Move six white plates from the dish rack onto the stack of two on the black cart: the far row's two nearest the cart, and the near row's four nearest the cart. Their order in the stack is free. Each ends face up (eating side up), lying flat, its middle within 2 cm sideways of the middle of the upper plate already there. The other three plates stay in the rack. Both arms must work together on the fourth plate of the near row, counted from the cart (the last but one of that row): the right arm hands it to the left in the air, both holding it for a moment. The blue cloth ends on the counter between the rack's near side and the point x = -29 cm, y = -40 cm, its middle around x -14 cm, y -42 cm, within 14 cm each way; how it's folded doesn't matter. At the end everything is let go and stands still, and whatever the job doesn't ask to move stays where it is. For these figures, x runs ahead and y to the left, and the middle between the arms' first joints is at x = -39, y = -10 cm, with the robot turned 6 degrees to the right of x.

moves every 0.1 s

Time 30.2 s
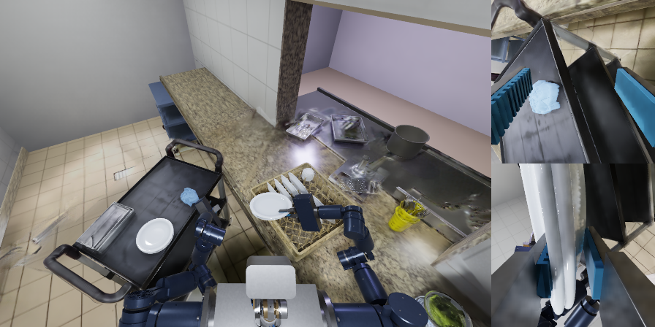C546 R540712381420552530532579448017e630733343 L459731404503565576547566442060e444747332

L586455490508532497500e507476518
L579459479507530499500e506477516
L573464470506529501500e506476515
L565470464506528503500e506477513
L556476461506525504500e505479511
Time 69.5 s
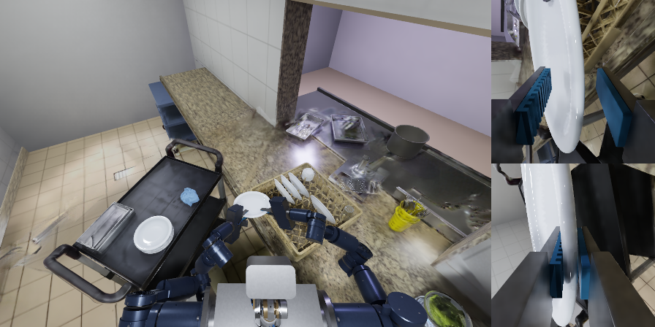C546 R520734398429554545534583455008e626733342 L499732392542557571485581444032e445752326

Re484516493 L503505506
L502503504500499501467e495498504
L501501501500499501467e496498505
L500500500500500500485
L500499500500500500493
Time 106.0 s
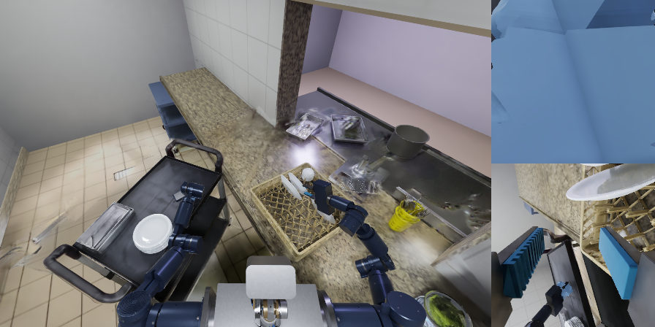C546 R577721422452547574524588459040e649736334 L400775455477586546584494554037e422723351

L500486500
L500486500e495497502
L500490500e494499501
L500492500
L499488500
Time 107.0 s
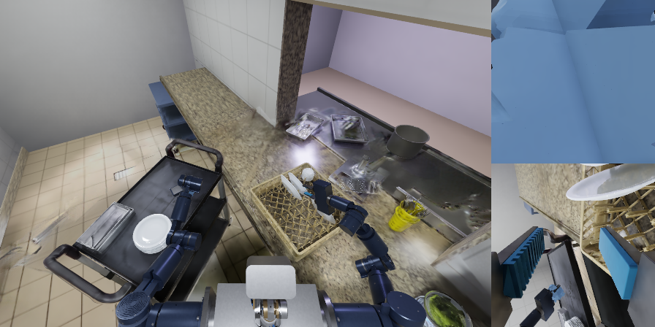C546 R577721422452547574524588459040e649736334 L401762455477586546584494554037e421717353

L500496500
hold
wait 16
L505501501500502500490e501503499
L520501504502507500490e504507498
L541501506503513500490e508514496
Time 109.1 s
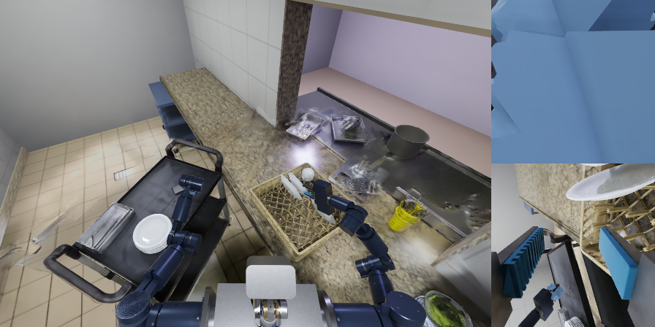C546 R577721422452547574524588459040e649736334 L404760456479585548587493550037e421718353

L564502506504519499490e511518494
L587502502505525499490e515522491
L608502493506531498490e518526488
L627501479506536495490e520528485
L644498459507540493490e523529482
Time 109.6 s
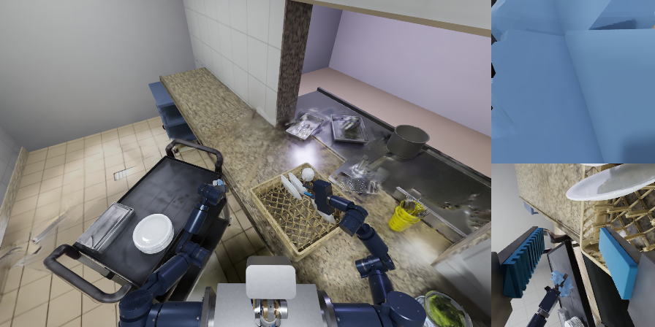C546 R577721422452547574524588459040e649736334 L456760453512579560599487498037e430731347

L652491437508542492490e524529479
L649483415508543489490e525528476
L639473395508544486490e525525475
L577483434504525491490e514514485
L563478430504523491490e513512485
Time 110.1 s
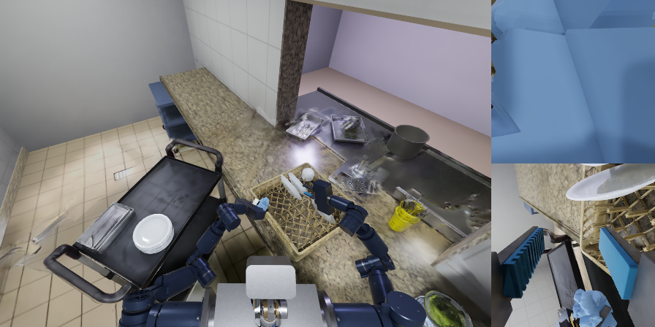C546 R577721422452547574524588459040e649736334 L528749408568562539565475428037e442744335

L585458389508535485490e520516477
L578449373508536482490e521517474
L553450385507530483490e518513477
L533456404506525486490e515509482
L518466429504518489490e511505487
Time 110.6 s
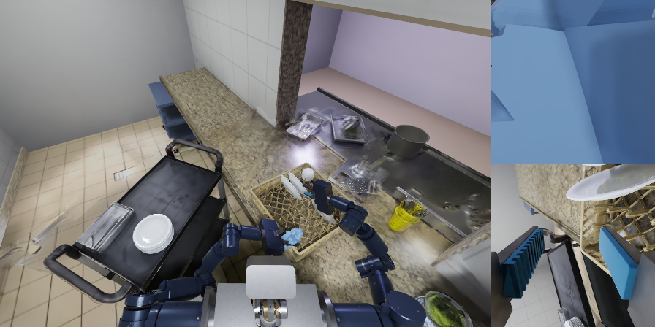C546 R577721422452547574524588459040e649736334 L557726354593537503512477404037e451751325

L508478459502510493490e506503492
L503492486500503497490e503501497
L501499498
hold
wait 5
L501501500501501501490e500499501
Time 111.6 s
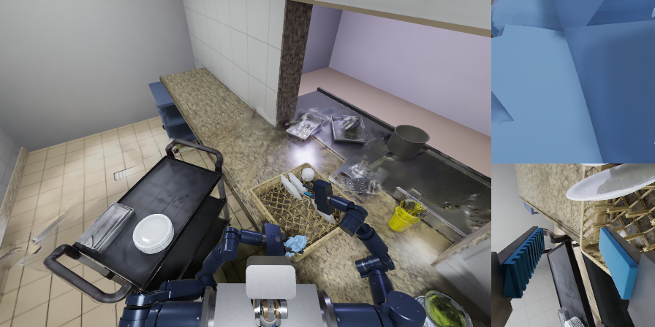C546 R577721422452547574524588459040e649736334 L559720344595531495502477403037e452752322

L505506499503502501490e500499501
L510513498506503501490e500501499
L514520498509505502490e501501499
L518526497511506503490e501501498
L520532496512507503490e501501498
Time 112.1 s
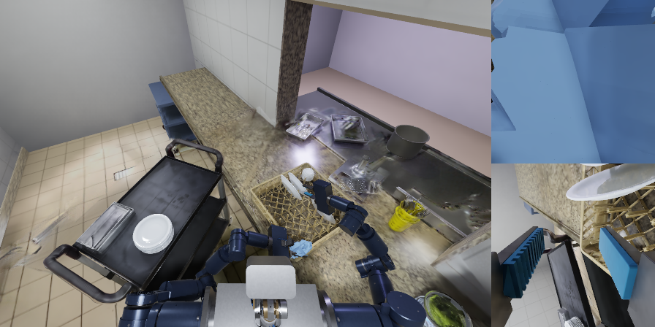C546 R577721422452547574524588459040e649736334 L566730343593535492494493400037e452752322

L521537495514508503490e501502497
L521541494515509503490e501502496
L520544494515509503490e501502497
L518546494515509503490e501502497
L516546494516509503490e502502497
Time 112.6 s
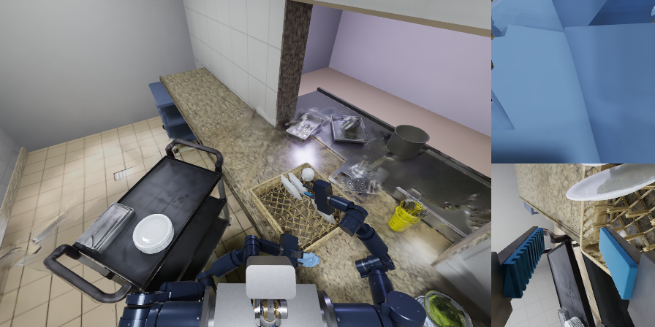C546 R577721422452547574524588459040e649736334 L577753339590543488477522405037e453753320

L513546493515509503490e502502497
L510545493514509503490e501502497
L508541494513508503490e501501497
L505536495511507502490e501501498
L503530496509506501490e500501498
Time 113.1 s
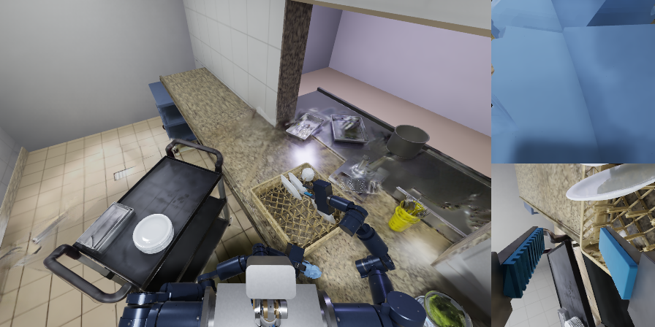C546 R577721422452547574524588459040e649736334 L582775336586549486462544418037e454754319

L502523496506504502490e501501498
L501512498504502501490e501500499
L500504500e500500500
hold
hold
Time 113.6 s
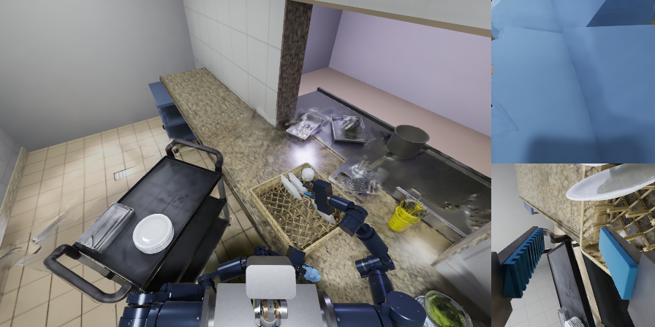C546 R577721422452547574524588459040e649736334 L582779335585551486460547421037e454754318

hold
hold
L500501500500500500540
L500501500500500500540
L500500500500500500540
L500500500500500500524
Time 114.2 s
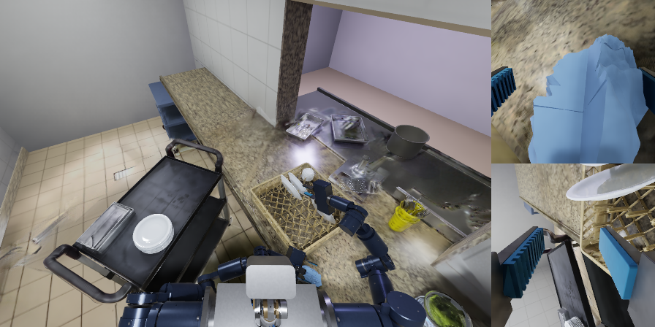C546 R577721422452547574524588459040e649736334 L582780335585551486459547422087e454754318

L500500500500500500508
hold
hold
hold
hold
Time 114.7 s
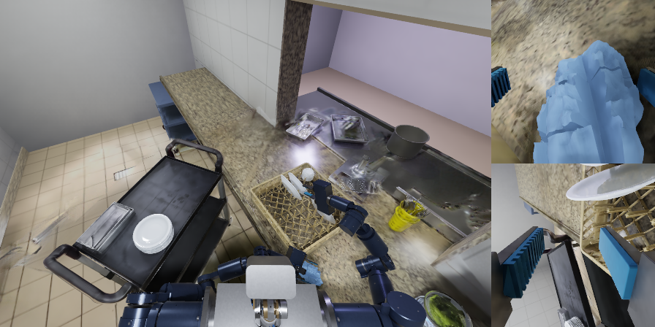C546 R577721422452547574524588459040e649736334 L582780335585551486459547422091e454754318

L497495501
L493490501
L492489501
L492490501e503503492
L492490501e504504491
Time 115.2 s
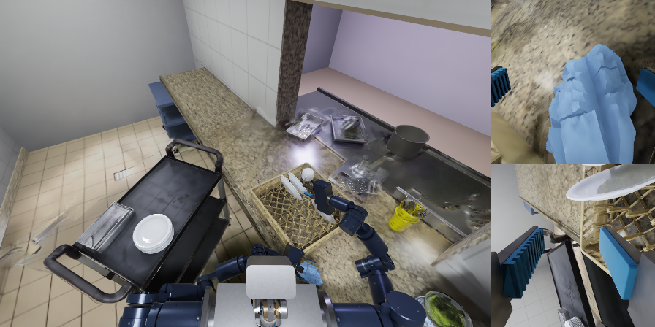C546 R577721422452547574524588459040e649736334 L579775336585551487460547422091e453755317

L492489501
L492489501
L493490502
L493490502
L492489501e501501498
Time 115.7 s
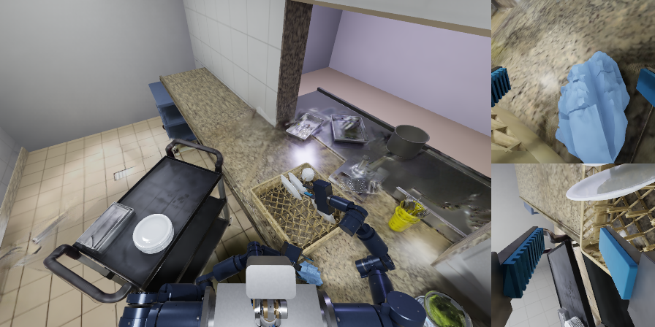C546 R577721422452547574524588459040e649736334 L575769336585550486459547422091e451756317

L492489501e501501498
L492490501
L492489502
L492489502
L492489501
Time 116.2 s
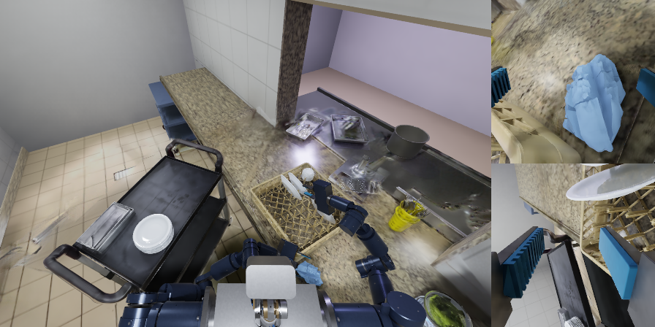C546 R577721422452547574524588459040e649736334 L570763337585550486459548422091e451756318

L493490501
L496495501
hold
hold
hold
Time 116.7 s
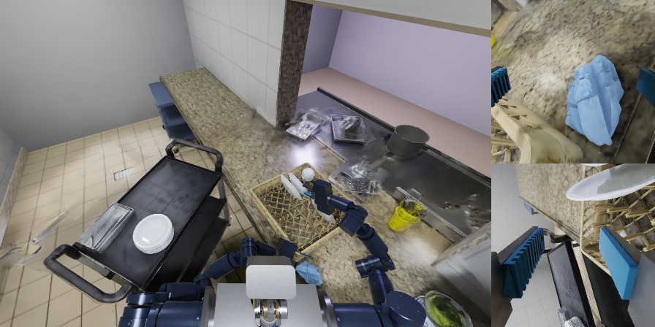C546 R577721422452547574524588459040e649736334 L569761337585550486459548422091e450756319

hold
hold
hold
hold
hold
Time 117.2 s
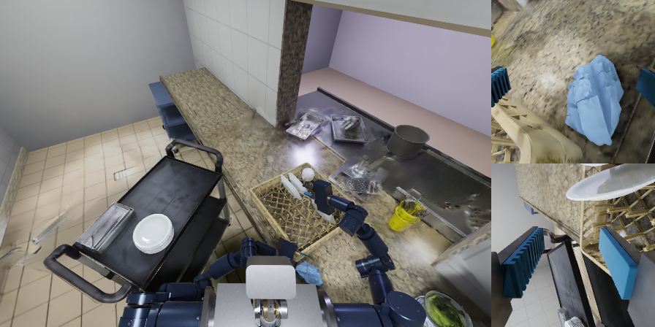C546 R577721422452547574524588459040e649736334 L569761337585550486459547422091e450756319

hold
hold
hold
hold
hold
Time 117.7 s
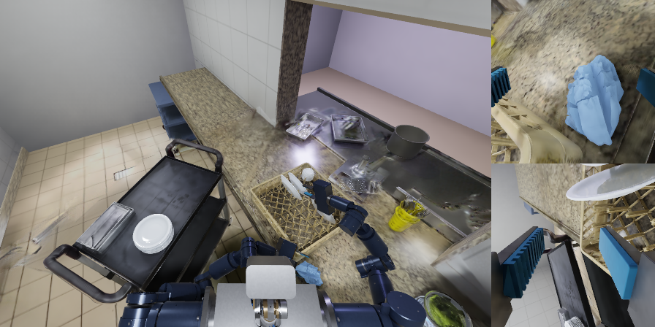C546 R577721422452547574524588459040e649736334 L569761337585550486459547422091e450756319

done
